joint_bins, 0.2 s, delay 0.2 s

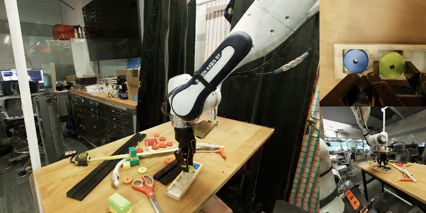R joints 3 4 0 -137 -2 133 -8, 464 19 40, -13 -3 -99, -20 98 0, 35. Camera 133 473 423, 70 -66 -25, -69 -72 -3

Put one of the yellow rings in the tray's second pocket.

128 129 128 129 128 128 128 0
